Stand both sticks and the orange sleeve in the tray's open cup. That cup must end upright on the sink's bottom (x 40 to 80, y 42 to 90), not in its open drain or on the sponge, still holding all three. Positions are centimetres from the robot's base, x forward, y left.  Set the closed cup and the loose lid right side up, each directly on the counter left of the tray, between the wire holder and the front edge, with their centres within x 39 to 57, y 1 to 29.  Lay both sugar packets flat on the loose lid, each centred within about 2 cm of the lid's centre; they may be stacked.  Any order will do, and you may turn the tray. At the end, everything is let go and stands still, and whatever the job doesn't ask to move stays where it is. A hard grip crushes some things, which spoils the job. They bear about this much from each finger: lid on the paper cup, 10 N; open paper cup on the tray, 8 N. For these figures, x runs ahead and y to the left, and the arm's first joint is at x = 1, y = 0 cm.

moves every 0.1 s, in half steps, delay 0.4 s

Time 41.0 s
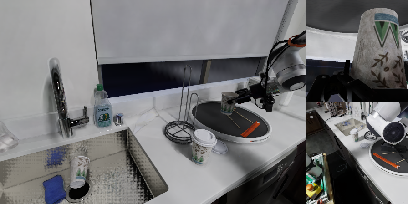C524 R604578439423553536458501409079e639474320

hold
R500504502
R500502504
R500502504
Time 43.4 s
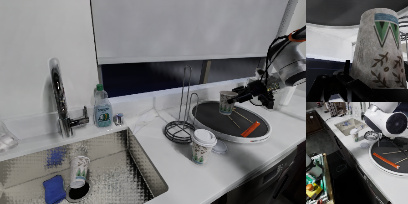C524 R595572428418554519477500403079e638471316

R394460347500444498500
R394466347502442498500
R390472356504448498500
R386474362506452500500
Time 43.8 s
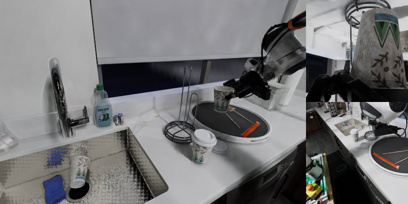C524 R578561410417556493508500400079e636467309

R378478376506466500500
R372484384506476500500
R365488396506488498500
R357494408506498498500
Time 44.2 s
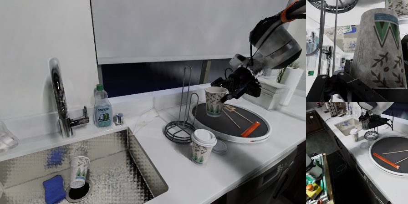C524 R561557389424557469537498407079e633465305

R351494416506504498500
R349494418506506498500
R353500420504508498500
R355508422504508500500
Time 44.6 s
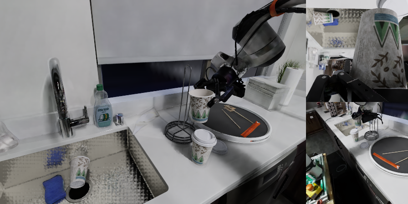C524 R540555373430558457551498414079e629464301

R359530426504508500500
R363552430502508500500
R365576432500508500500
R365588436500508502500
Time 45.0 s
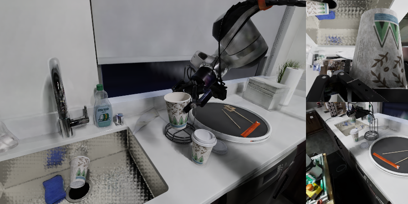C524 R517555359432560457552499415079e623464299

R365594440500508502500
R363596440500508504500
R361596440502506504500
R359594440502506506500
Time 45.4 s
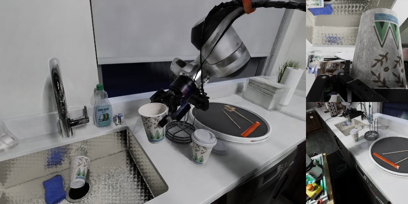C524 R497563346433561459552499414079e616467299

R361596446502506506500
R365600450502506506500
R377606460502506506500
R388610468502506506500
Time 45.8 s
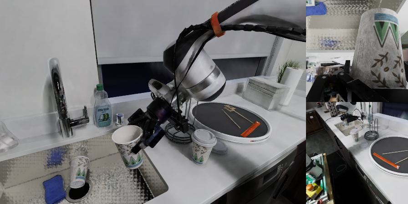C524 R479578333433562459551498414079e605474304

R400616475502506506500
R406618481502506508500
R414618485502506508500
R420616489502508508500
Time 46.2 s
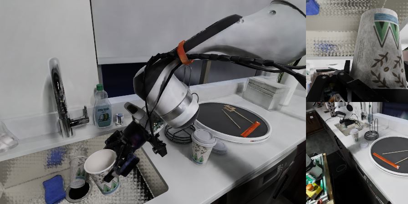C524 R463593323433562458551498414079e592486307

R430612495502508508500
R440606499502508508500
R452596507502508506500
R462586513502508506500
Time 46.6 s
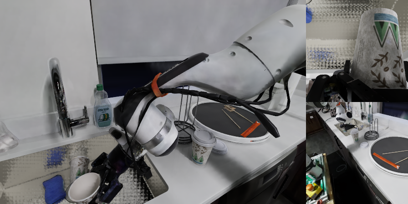C524 R453612317434562458552497415079e581501309

R470572516504508506500
R474560516504508506500
R476542514504508506500
R476528512504508506500
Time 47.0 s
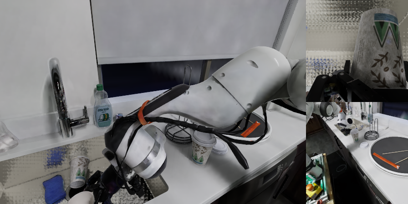C524 R448629314434562457552497415079e575516310

R478516512504508506500
R480508510504508506500
R482502510502506504500
R484498508502506504500
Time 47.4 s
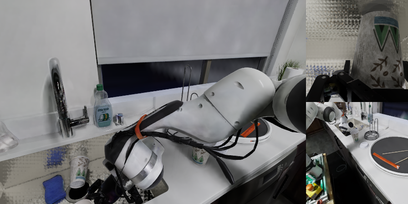C524 R447639315433561458552498414079e572525311

R486494508502506504506
R486492506502506504506
R496492508502506502505
R504494510504506502500
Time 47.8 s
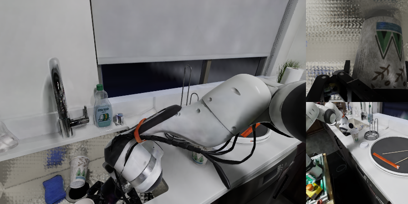C524 R446642315432561458551498414079e572528311

R522494518506506496500
R538494523508506492500
R554490527510504486500
R566486531510502482500
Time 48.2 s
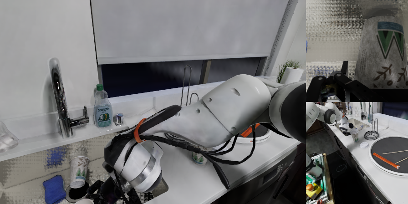C524 R446641316432561459551499414085e572528311

R564460529512502480500
R560438525512502478500
R548406515510502478500
R540382505510502478500
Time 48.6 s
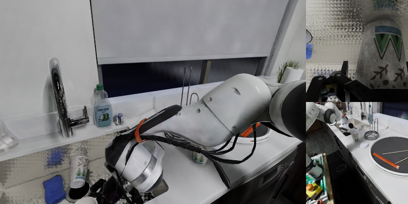C524 R448643319433564462550500413085e572527311

R536370499510504478500
R538368495510504476500
R542372495510506472500
R548378495510508470500
